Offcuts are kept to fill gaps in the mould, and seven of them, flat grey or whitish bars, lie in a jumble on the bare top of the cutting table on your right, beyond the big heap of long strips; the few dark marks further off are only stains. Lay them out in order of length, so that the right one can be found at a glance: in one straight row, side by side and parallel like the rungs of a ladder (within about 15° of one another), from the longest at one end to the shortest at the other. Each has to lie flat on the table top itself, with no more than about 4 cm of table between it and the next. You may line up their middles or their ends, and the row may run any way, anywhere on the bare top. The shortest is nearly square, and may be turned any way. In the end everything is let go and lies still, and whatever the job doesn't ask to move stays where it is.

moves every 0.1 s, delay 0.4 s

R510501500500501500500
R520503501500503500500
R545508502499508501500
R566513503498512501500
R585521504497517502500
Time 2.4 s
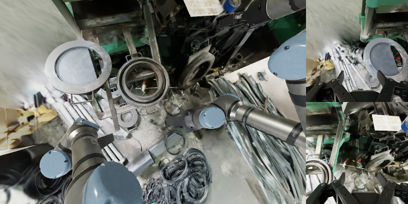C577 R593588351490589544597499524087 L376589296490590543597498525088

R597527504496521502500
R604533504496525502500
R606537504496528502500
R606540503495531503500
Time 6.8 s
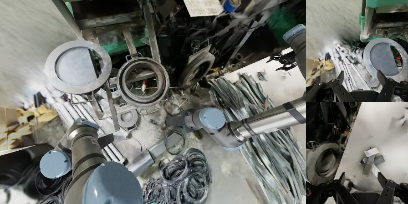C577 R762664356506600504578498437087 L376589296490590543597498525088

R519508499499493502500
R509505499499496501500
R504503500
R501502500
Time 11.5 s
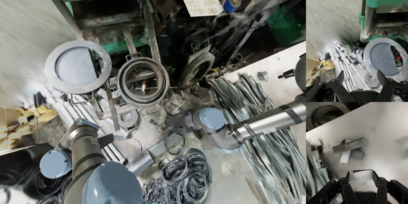C577 R779665331495600494599506515062 L376589296490590543597498525088

R502497489502496499490
R501497494
R501497497
R500497498
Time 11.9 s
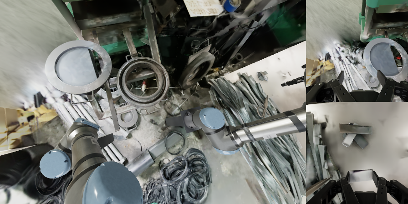C577 R780664321499600499594501535062 L376589296490590543597498525088

R500497499
R500498500
hold
hold
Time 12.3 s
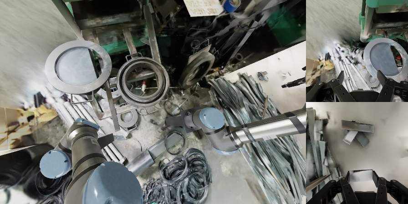C577 R780664319499600500593501536062 L376589296490590543597498525088

hold
hold
R506501493
R512503486501500500490
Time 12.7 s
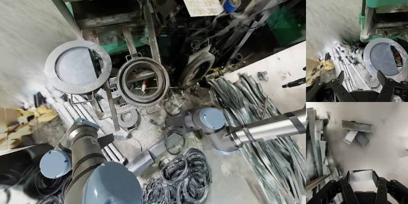C577 R780664319500600501593500536062 L376589296490590543597498525088

R526506468504500501490
R537511452506500503490
R548516438509501504490
R555520429512501505490
R558527424513501505490
R560533422513502505490
R555542429510501504490
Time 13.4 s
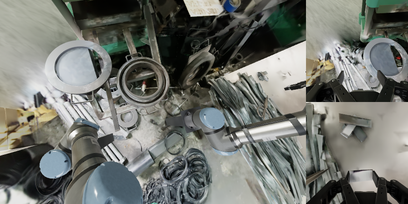C577 R787665311499600504593500536062 L376589296490590543597498525088

R549551436507501503490
R536552452504500502490
R524552466
R514543480
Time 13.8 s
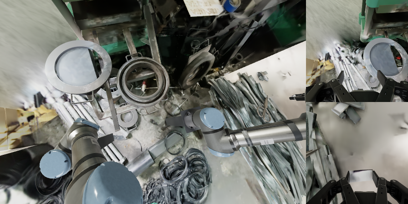C577 R801671293495599515594500534062 L376589296490590543597498525088

R507534489
R504523494
R501515497
R500509498
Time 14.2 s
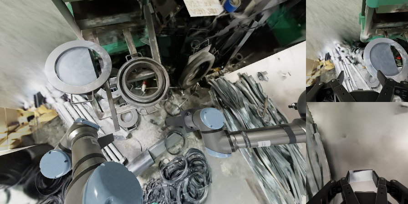C577 R809682282493598518594500534062 L376589296490590543597498525088

R500506499
R499505499
R499505499
R499504500
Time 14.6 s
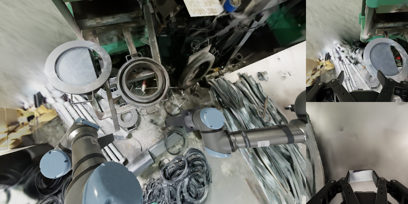C577 R810687281494598518594500534062 L376589296490590543597498525088

R500503500
hold
hold
hold
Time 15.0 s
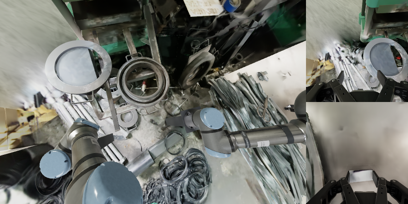C577 R810688281493598518594500534062 L376589296490590543597498525088

hold
hold
hold
R500499500500500500514
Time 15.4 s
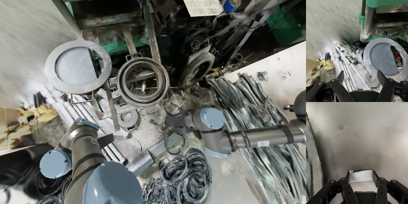C577 R810688281493598518594500534062 L376589296490590543597498525088

R500499500500500500512
R499493500500500500512
R500487500500500500512
R496471508499503500509
R492456516498506500500
R483451534494515501500
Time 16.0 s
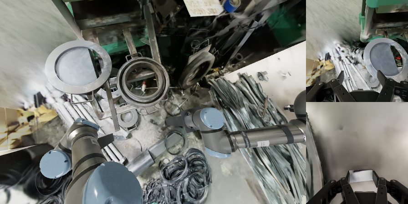C577 R810688281493598518594501534069 L376589296490590543597498525088

R475452549491522502500
R469460559487531503500
R465467566485536504500
R464474568483541504500
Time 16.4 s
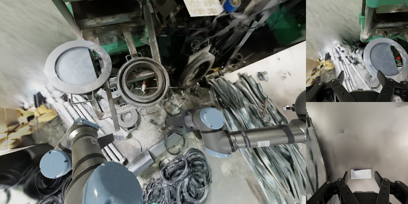C577 R809681283493598517595501531073 L376589296490590543597498525088

R463479569482543504500
R463483569481545504500
R463486568480547504500
R464488568480547504500
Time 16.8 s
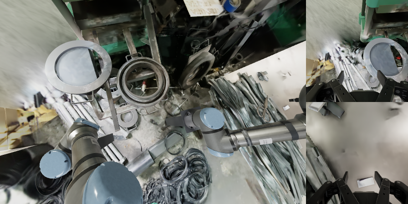C577 R802672298493599508600506505073 L376589296490590543597498525088

R464489568480548504500
R463493569480547505500
R462494570480547505500
R461496572480545504500
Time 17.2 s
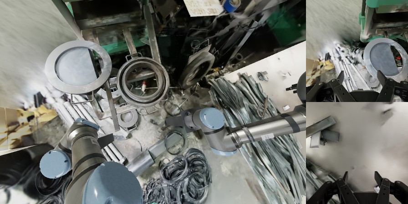C577 R792668316489599494592508462073 L376589296490590543597498525088

R460497573481544504500
R462498570483538504500
R463499567485534503500
R469500555489525503500
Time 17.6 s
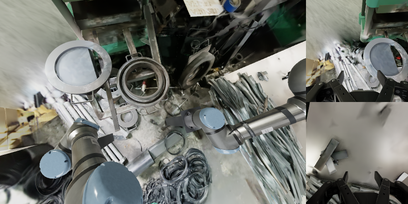C577 R784666331481597485573503432073 L376589296490590543597498525088

R474501544491519502500
R482502529495512501500
R488502517497507501500
R494502510498503501500
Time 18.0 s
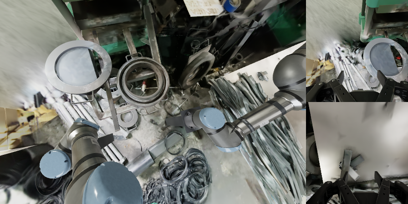C577 R776665348473594479548494413073 L376589296490590543597498525088

R497501505
R499501503
hold
hold
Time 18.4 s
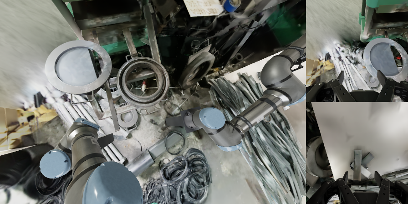C577 R772666354470593478540491409073 L376589296490590543597498525088

hold
hold
hold
hold
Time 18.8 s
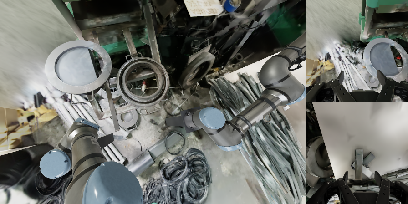C577 R771666355470593478540491409073 L376589296490590543597498525088

R503508501499500500467
R506516503497499499467
R508533504495498497467
R507530503496498497490
R505524502497499498482
R503515501
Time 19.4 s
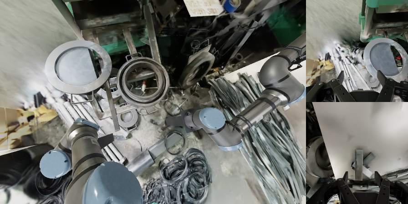C577 R772667355471593477540490409073 L376589296490590543597498525088

R501508501
R501504500
R500502500
hold
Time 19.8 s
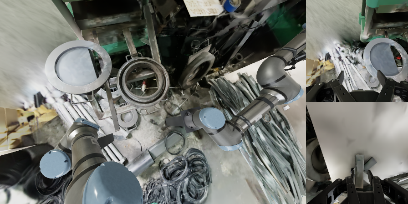C577 R773673356473593474541487410040 L376589296490590543597498525088

hold
hold
R500498500
R500497500
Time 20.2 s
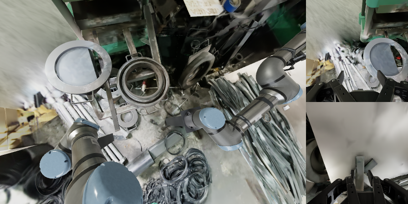C577 R773675356473593474541486410040 L376589296490590543597498525088

R500497500
R500497500
hold
hold
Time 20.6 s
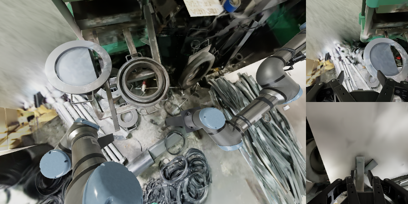C577 R773675356473593474541486410040 L376589296490590543597498525088

hold
hold
hold
hold
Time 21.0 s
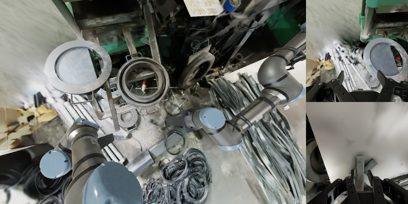C577 R773674356473593474541486410040 L376589296490590543597498525088

hold
R501509501500499496500
R502516502500498491500
R501525500501497488500
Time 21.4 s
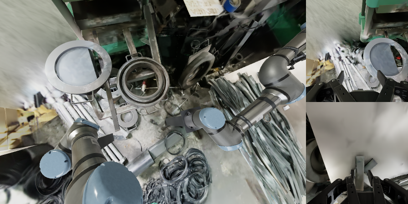C577 R773674356473593474541486410040 L376589296490590543597498525088

R499531497501496485500
R497530494501497488500
R496526493501498492500
R497518494500499495500
R498511496
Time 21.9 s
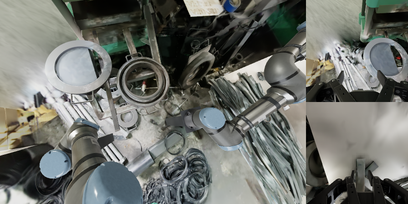C577 R774680356482595474541483410040 L376589296490590543597498525088

R499506498
R499502499
hold
hold
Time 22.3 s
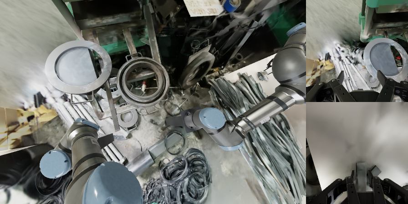C577 R773685355487596474541482411040 L376589296490590543597498525088

hold
hold
hold
hold
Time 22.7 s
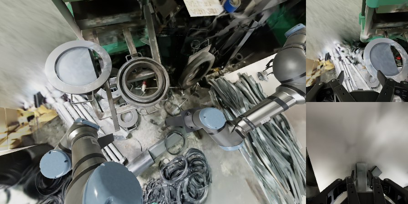C577 R773685355488596474541481411040 L376589296490590543597498525088

R501500500500500500460
R501500500500500500460
R501500501500500500460
R500501500
R500496500500500501471
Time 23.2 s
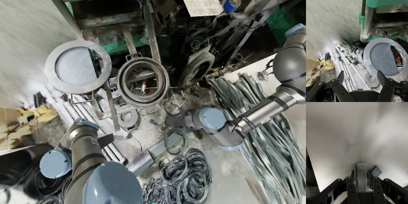C577 R773685355488596474541481411040 L376589296490590543597498525088

R499491500500500501471
R499474499500500501471
R499458498
R498444485504500498490
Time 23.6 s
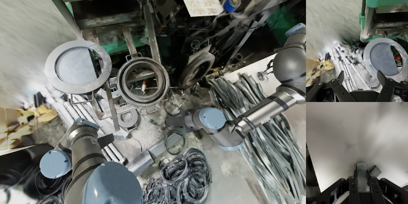C577 R773684355488596474541481411029 L376589296490590543597498525088

R497432472508501496490
R494442452514502493490
R491455436519503490490
R489471430520503490490
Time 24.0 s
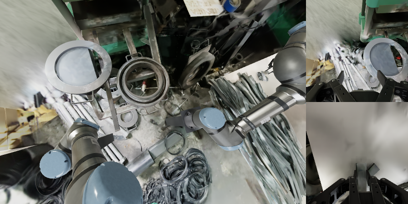C577 R773678355487596474542481411029 L376589296490590543597498525088

R488483429519503490490
R489491440515502492490
R491495451511502494490
R494497468507501496490
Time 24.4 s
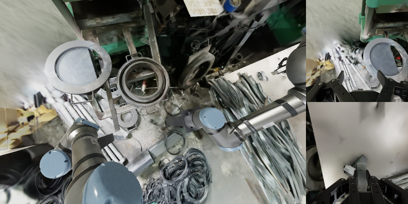C577 R772665343493599486539490408029 L376589296490590543597498525088

R496498480504501498490
R498499489
R499499495
R499499497
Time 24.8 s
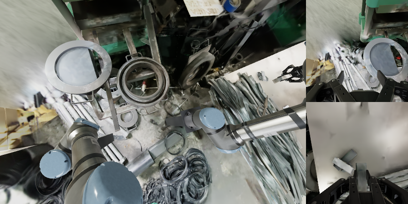C577 R770663329499600498537498407029 L376589296490590543597498525088

hold
hold
hold
hold
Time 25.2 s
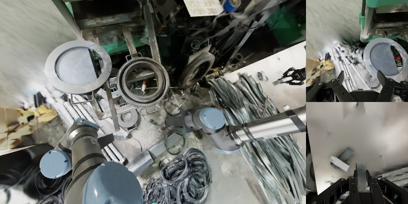C577 R770663327500600499536499407029 L376589296490590543597498525088

hold
hold
hold
R508503503
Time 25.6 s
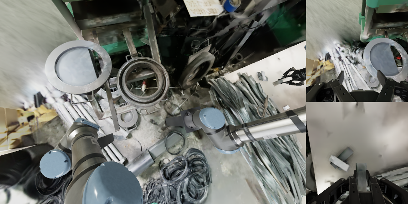C577 R769662327500600500536500407029 L376589296490590543597498525088

R516505504501500498490
R535512508502500495490
R552520511503500492490
R567529514504500489490
R576537516505500486490
R571546515504500488490
R563554513503500490490
R545553509502500494490
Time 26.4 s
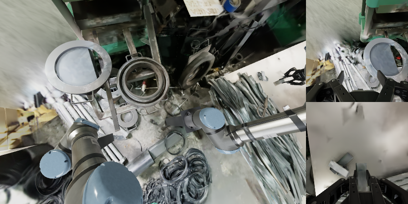C577 R778665329505600502536500407029 L376589296490590543597498525088

R530550505501500496490
R517540503
R509531501
R505521500
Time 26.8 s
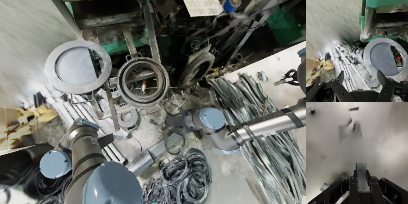C577 R795676332514599505536500407029 L376589296490590543597498525088

R502513500
R501509499
R500506499
R500505499
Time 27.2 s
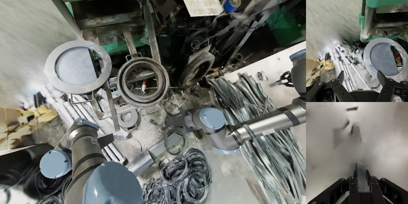C577 R799684333516599506536500407029 L376589296490590543597498525088

R500504499
R500503499
R500502499
hold
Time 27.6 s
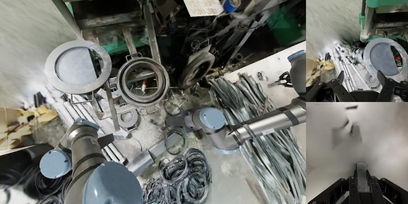C577 R799686333516598506536500407029 L376589296490590543597498525088

hold
hold
R500499500500500500514
R500499501500500500512
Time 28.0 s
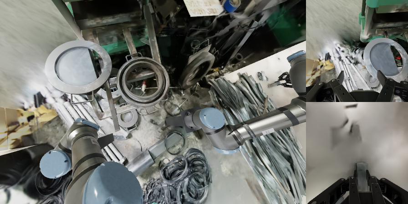C577 R799687333516599506536499407029 L376589296490590543597498525088

R500492501500500500512
R500485501500500500512
R493468504500496501508
R486451506499492501500
